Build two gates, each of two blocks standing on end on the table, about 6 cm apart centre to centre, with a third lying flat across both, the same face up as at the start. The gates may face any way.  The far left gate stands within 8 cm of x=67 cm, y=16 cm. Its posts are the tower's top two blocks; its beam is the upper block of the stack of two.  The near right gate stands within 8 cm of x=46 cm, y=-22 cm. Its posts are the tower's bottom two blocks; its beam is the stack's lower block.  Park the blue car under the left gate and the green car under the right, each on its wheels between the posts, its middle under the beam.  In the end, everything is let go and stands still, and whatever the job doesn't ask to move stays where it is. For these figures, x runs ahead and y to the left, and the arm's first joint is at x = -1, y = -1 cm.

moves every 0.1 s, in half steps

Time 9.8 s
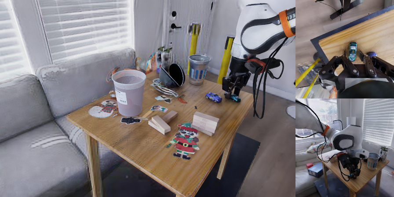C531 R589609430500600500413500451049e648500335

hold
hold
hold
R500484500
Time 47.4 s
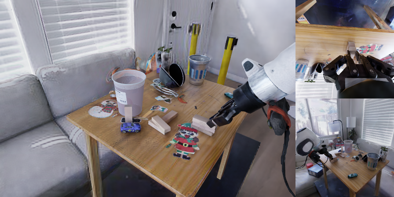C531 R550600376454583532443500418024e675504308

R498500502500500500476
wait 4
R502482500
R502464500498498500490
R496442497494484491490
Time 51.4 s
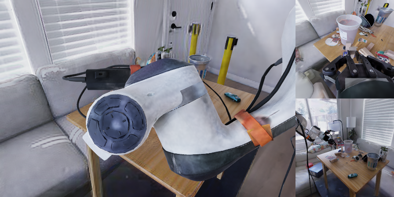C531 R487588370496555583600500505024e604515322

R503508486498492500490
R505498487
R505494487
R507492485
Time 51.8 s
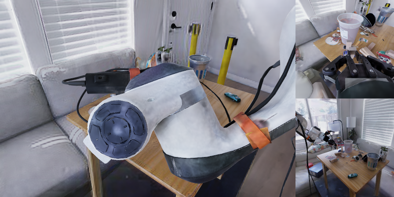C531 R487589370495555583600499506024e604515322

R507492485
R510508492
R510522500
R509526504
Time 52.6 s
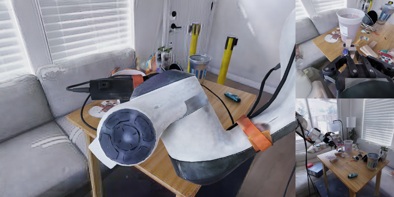C531 R488593370494556582600499508024e604514322

hold
hold
hold
R497504504
R497508505498502500490
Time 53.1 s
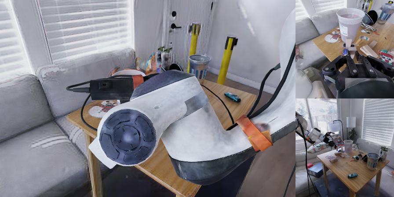C531 R488593370494556582600500508024e604514322

R497512505
R497514504
R496514501
R496512499
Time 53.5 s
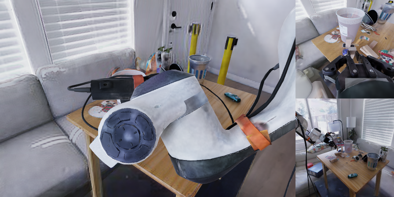C531 R488594371494556582600500508024e604514323

R494510499
R494510499
R494508499
R496508499
R496506499
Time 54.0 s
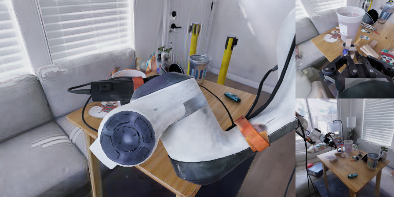C531 R488595371494557582600499508024e604515323

R494502499
R494500499498502502527
R494498499498502502527
R496498499498500500527
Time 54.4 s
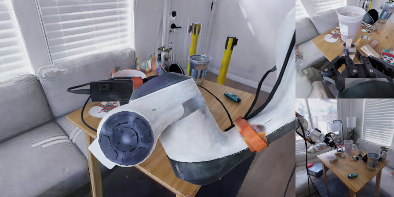C531 R488595371494557582600500507036e604515323

R498500498498500500519
R500502498498500500510
R502502498
hold
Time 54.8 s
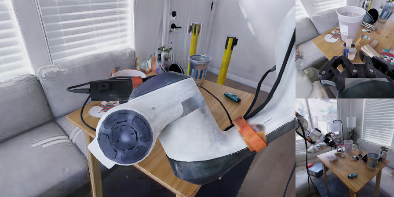C531 R487595371494557582600500507051e604515323

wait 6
R501482494
R502466488
R510430480
R522398472
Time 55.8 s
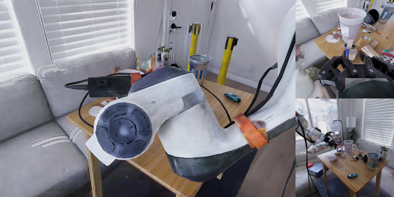C531 R486591370493558581600501508051e605514323

R545390469496508497500
R565394471493518496500
R576420477480532496500
R577444485472544496500
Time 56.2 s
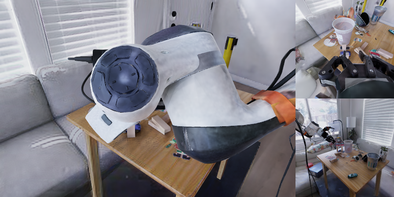C531 R492579367499562579600502500051e610511322

R573466491465554501500
R568478498463558502500
R565486501461562508500
R563492503463566511500
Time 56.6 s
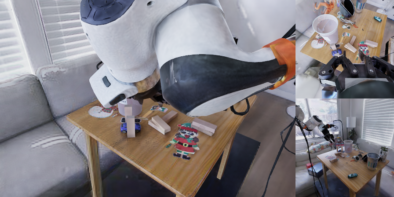C531 R504575366518579559595500470051e611510325

R563498503464568515500
R563500503466568517500
R565502501469568520500
R571500501471570522500
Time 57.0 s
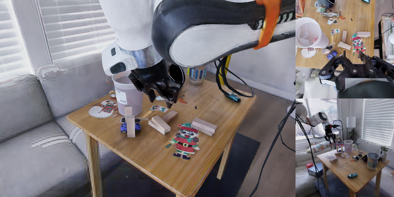C531 R511576367525591534581500441051e613509329

R578502498472570525500
R582506497474568527500
R584512497477568532500
R586518498478568534500
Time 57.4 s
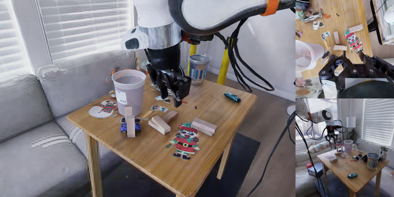C531 R518576369518598512556500417051e622505332

R589522496480568537500
R591526495484568537500
R591528493487568540500
R592530489489568541500
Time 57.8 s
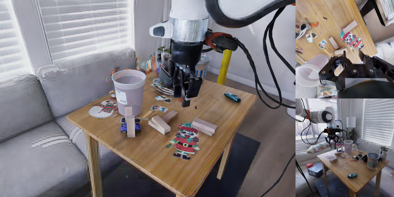C531 R525578372499600501526501403051e639501331

R593532487491566541500
R595534487495566542500
R592538489499566543500
R592540489501566543500
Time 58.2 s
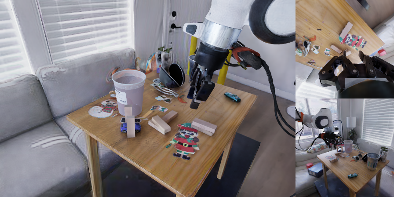C531 R534581374477597503493501400051e658500326

R591540486503566542500
R588542488508564540500
R584540489513560535500
R579542492516556532500
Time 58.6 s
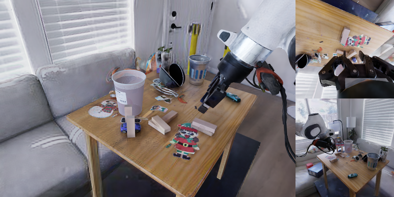C531 R541584374460591513465498406051e673502319

R575544495517546524500
R571546501516540520500
R561546503512528511500
R551546502509518506500
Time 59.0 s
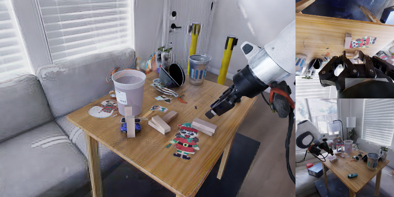C531 R548590375453584528445498416051e680506308

R536534502508510502500
R525524499506506499500
R519516498505504497500
R517512495505502497500
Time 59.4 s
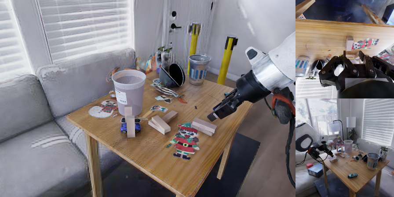C531 R550592375453583530443497418051e680506306

R517512495505502497500
R517512495505502495500
R515510497
R511508498
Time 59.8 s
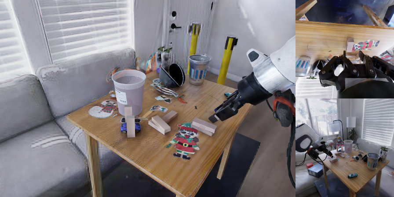C531 R551593375454583532443500418051e681507305

R508504500
R504502501
hold
hold
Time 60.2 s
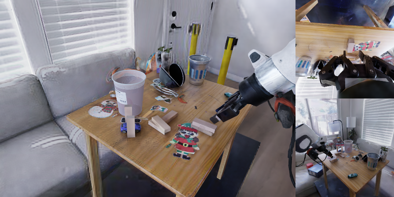C531 R552594375454583533442501418051e681507305

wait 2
R498514500
R496526501
R494538501
R489544504
R487542505
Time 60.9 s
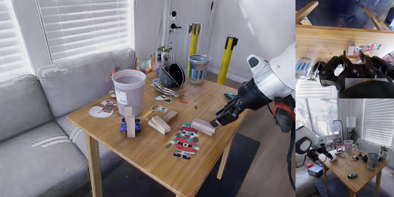C531 R553598375455583533442501418051e679506305

R487538505
R487528505
R487520503
R489512504
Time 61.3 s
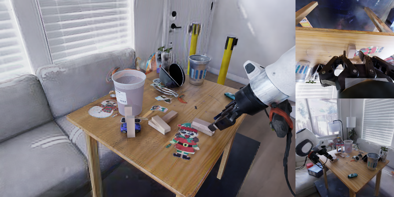C531 R552602375456583533442501418051e676505306

R489508502
R491506502
R491504502
R491504502499498504460
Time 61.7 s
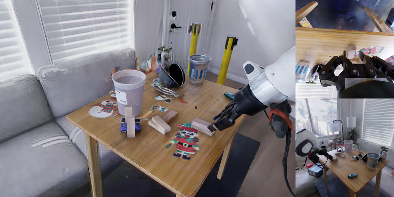C531 R552602375456583533442501418051e675505307

R491504502499498504460
R494506501500498502460
R496504501498498502461
R498502502498498500471
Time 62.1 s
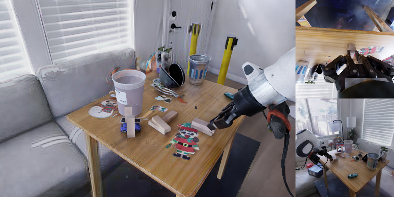C531 R551602375454583533442500418023e674504307

R500500502500500500477
R498500500500498500477
R498500498500498500477
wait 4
R500486500
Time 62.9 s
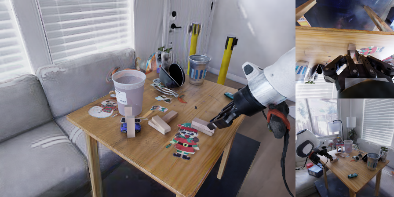C531 R551602376454583532443500418023e674504308

R500472500
R513454515495494493490
R526438530493490486490
R542430544485480474490
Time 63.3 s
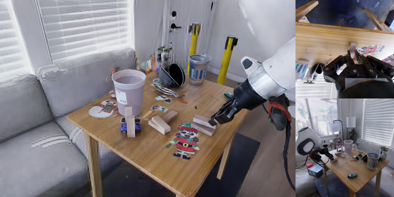C531 R552600377456584530445501417023e676504309

R549428549477472464490
R552432552473466455490
R550438553471460451490
R545444557472458447490
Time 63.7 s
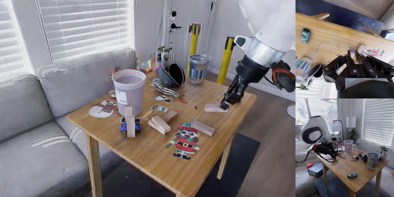C531 R564590388474596514461503408023e679504317

R541452558473458443490
R538458563478458440490
R537462567480458439490
R540464574487458436490
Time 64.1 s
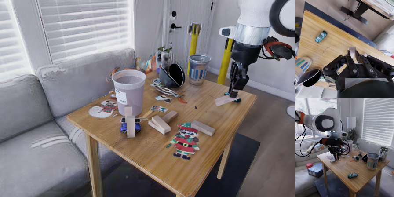C531 R572586396497600502480501402023e669501324

R543462577491458435490
R545462577496458434490
R547460577498458434490
R547462577501458435490
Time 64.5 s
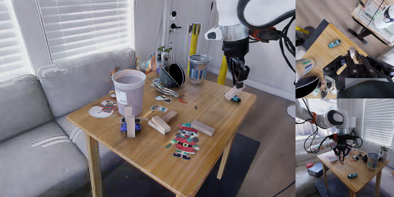C531 R581583408529596503503502400023e653499331

R549464576503460437490
R548468571507462440490
R547470567508462442490
R541474560511466447490
